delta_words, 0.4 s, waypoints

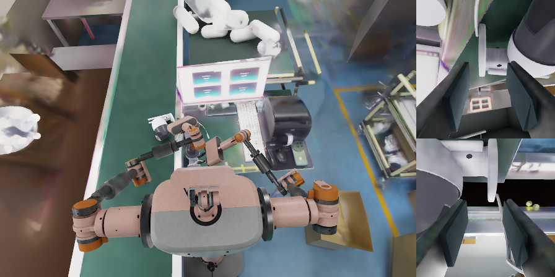R -80 1202 558, -73 68 -9, 12 0 -99, 31. L -215 1098 749, -44 64 63, -85 -7 -53, 32. Camera 1309, -2 87 50, 100 3 0

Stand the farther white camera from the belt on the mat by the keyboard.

R down 2 near 1 tipaway 0 L left 3 down 10 away 11 cw 1 close 1
